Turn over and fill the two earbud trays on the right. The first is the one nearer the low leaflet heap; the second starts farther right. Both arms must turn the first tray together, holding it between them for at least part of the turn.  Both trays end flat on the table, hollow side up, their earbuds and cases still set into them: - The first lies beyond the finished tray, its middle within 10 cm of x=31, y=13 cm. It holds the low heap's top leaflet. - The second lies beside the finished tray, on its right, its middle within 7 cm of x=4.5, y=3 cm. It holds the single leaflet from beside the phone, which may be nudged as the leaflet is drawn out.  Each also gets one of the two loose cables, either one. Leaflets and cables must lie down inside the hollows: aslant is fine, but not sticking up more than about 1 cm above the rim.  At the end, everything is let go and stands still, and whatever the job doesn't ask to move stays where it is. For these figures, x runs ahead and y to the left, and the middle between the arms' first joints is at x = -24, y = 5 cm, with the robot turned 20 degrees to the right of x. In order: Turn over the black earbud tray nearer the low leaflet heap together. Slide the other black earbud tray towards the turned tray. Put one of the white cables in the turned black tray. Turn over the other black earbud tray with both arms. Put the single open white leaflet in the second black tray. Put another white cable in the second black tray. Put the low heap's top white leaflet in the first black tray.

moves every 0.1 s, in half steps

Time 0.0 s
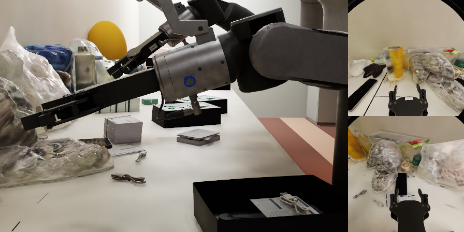C510 R464518485421558478471497596070e587510521 L460521370404529498498500600071e604511379

R500500504502498501500 L500500504498502499500
R499500508504494501500 L503502510496502499500
R500502539518472503500 L510506540484512496500
R501506569533454504500 L518510569472522493500
R499510605553446508492 L529516606461534491500
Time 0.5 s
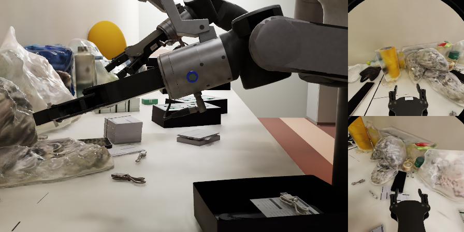C510 R464517492426558468449482584069e586501539 L462522380405532503508515599071e605510375

R503514611562438507492 L536520626452542492500
R506516614568438508487 L543522635449548493489
R509516613570442508491 L546522632450550495489
R518520606569444506487 L547516631451552498483
R523520606571446505491 L550514629452552501489
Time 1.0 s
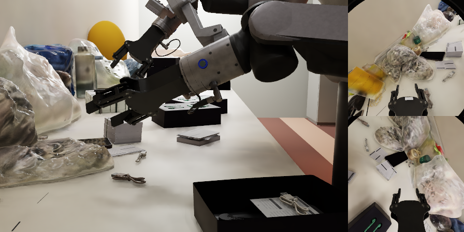C510 R466519515437570467423445531053e583471567 L472527409412542523543550575057e605505363

R533520606573452501486 L551510628457552505484
R541520602572456498490 L552508628462550504489
R558520603569462493483 L552504628465548508483
R571518603567470488488 L552500628468548509488
R586516599560488483493 L547500609475540509486
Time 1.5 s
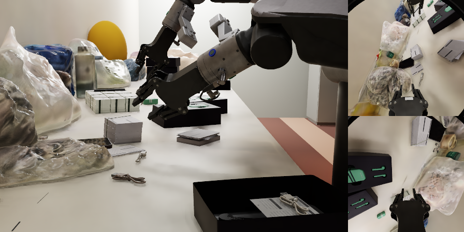C510 R479523546448585501422453459030e589459571 L486530443425550544564573526031e594501357

R595514591555502481500 L537496590479532509492
R587510569542510482500 L524498555488520504495
R576508552529516486500 L511496526495510502500
R545504527516512491500e509474506 L502496507
R522504509506506496500e497470507 L502498505
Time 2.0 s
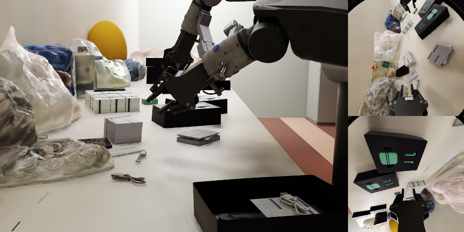C510 R496525560460586530413475456029e596457571 L490530452430552549564576512026e589501357

R507502503
R504502500
hold
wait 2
R498504499497498501500 L503502503499502502500
R497508501 L506504507497506501500
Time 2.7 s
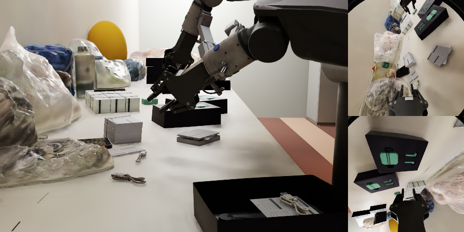C510 R496525560459586530414475456029e595455572 L491529453430551550564576510026e588500357

R500538504492500503500 L524516533480526507500
R499566504484500507500 L539526554464546516500
R502578505486500499500e490492503 L553534577456562519489
R499572502490498492500e464484509 L554538586453568522489
R496554500497496492500 L556534591453570527487
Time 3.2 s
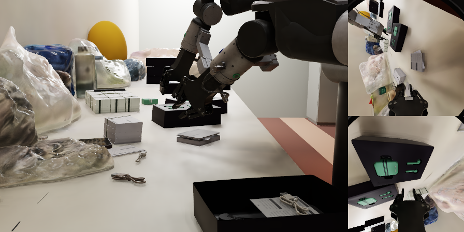C510 R495540559458589520415470457029e593454572 L503537471448561560542579456015e574496358

R499544502 L557530589454572529492
R500532496 L560526586454572529488
R503526493 L559524584454572529493
R503514486 L548528586463562524500
R507508483499500497500 L531534583470550521500
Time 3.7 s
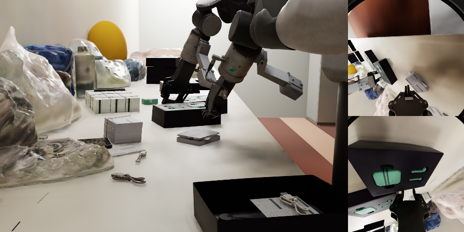C510 R495547558460589520415471457029e589453573 L518544492470574560486558420000e554490372

R509504471486500492500 L513536565482528512500
R512504464475500486500 L500530549493512506500
R528500462464502482500 L496522526
R545500458456504476500 L499514514
R552502456452506475500 L500508504
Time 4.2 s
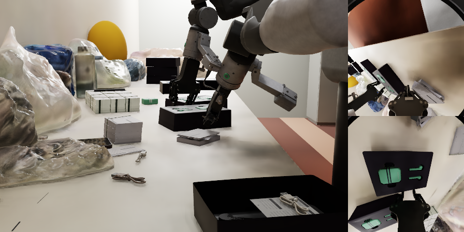C510 R503548547474596495410474464029e591454572 L519550501472576558476553419000e550489383

R548502455450504474500
R534502462459504479500
R519504473470504484500
R504504484471498503489
R492504499470492522489
